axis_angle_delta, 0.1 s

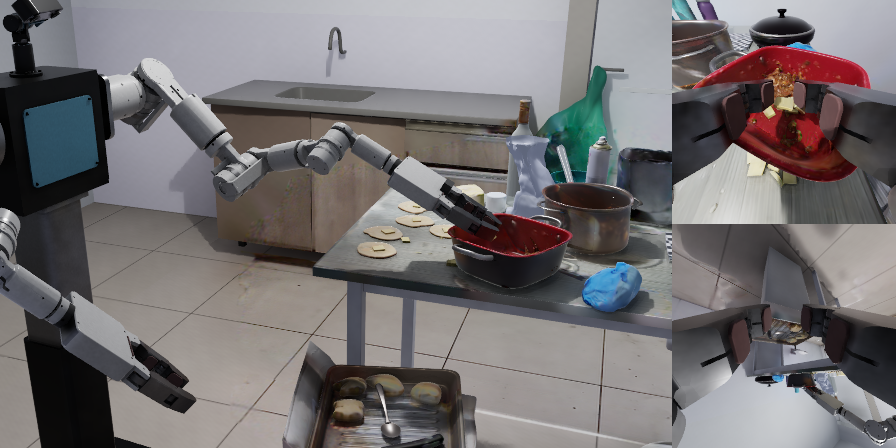R 554 -258 -63, 44 51 -74, -70 71 8, 56. L 994 436 99, 88 7 -47, 7 -100 -3, 35. Base. Head 20 57. Camera 1316 -1268 734, -38 86 -34, 92 40 0

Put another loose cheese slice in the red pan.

right position: 0.0 0.0 0.0; gripper: 5.6
left position: 3.5 -0.6 -2.0; rotation: -0.05 0.08 -1.00 5.2; gripper: 3.4
base: 0.0 0.0 0.0
head: -0.1 -0.1
